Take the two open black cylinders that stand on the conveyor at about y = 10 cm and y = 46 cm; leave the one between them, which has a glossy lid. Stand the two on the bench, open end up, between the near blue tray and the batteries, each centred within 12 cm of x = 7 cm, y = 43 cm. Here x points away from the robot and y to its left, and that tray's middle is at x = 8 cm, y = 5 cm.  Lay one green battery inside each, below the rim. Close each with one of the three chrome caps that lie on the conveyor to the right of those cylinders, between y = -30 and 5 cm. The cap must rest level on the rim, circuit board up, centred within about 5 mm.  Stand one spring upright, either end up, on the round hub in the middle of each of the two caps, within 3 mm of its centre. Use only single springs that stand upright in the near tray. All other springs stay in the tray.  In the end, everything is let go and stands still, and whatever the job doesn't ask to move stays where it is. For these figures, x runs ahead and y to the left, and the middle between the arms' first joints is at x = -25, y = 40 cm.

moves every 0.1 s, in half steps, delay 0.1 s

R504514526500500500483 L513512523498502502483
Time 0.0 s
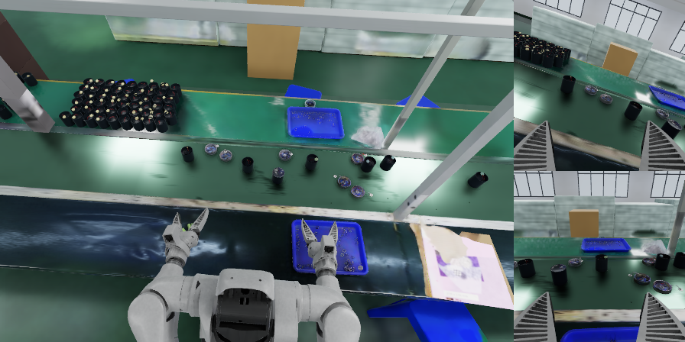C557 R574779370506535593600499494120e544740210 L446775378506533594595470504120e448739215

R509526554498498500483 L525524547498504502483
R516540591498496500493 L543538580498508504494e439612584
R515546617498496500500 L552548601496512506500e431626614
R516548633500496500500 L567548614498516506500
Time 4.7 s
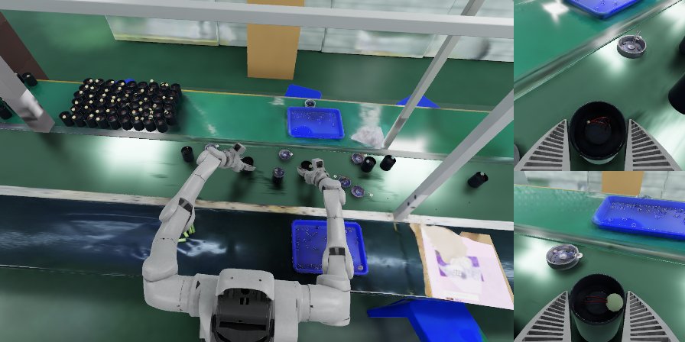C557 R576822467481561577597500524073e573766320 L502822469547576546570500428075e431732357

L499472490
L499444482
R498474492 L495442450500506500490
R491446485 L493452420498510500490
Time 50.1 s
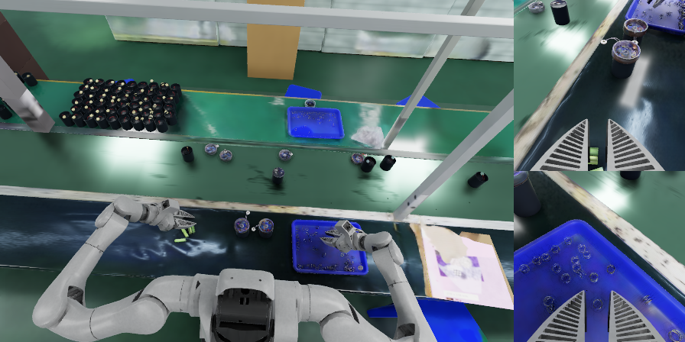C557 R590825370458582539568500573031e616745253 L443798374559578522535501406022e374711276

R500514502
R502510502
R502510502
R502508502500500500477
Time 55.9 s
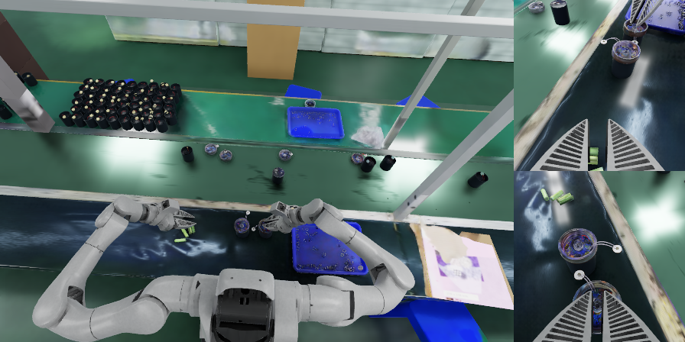C557 R520808377446582519532500595015e615749300 L443798374559578523535501406022e374711276

R500500500500500500508
hold
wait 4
R500474500
R500448500
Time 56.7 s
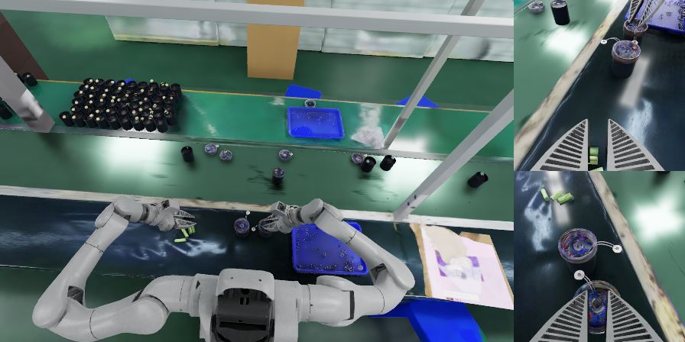C557 R520807376446582518532500595023e616748300 L443798374559578523535501406022e374711276

R534446492
R563458480
R568488468
R556506464e538452440
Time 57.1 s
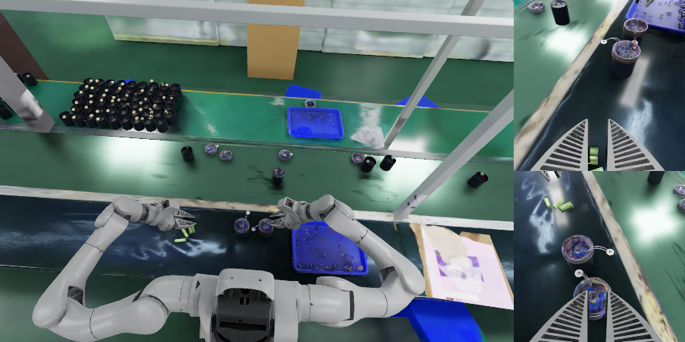C557 R529796375445581520532498595023e621742297 L443798374559578523535501406022e374711276

R530512474
R513514483
R502504494
hold
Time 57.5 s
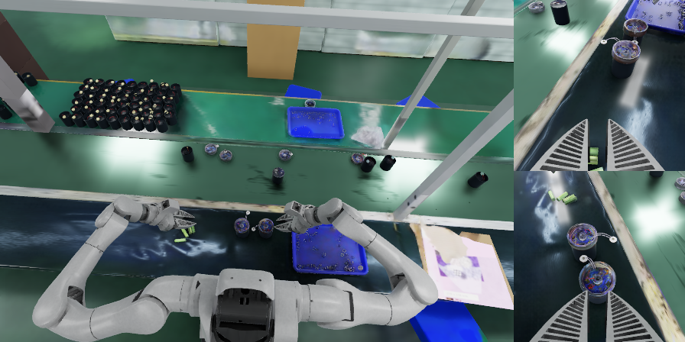C557 R533798372446582519532499595023e624737291 L443798374559578523535501406022e374711276

hold
hold
hold
hold
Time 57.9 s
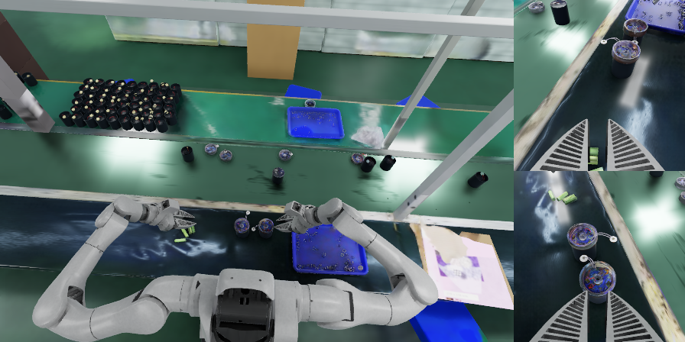C557 R533798372446582519532499595023e624737291 L443798374559578523535501406022e374711276

hold
hold
hold
hold
